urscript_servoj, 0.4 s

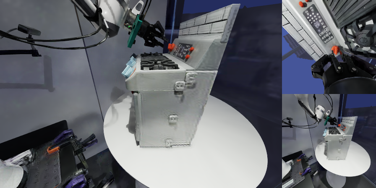R joints -20 14 35 -109 -87 133 53, 742 39 428, 69 -53 -50, 2 70 -71, 31. Camera 266 -362 454, 54 69 -48, 78 -62 -2
servoj([-0.3560, 0.2515, 0.6052, -1.8963, -1.5152, 2.3210, 0.9203])
rq_move(166)

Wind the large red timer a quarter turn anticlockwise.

servoj([-0.3487, 0.2744, 0.6160, -1.8723, -1.5158, 2.2892, 0.9172])
rq_move(167)
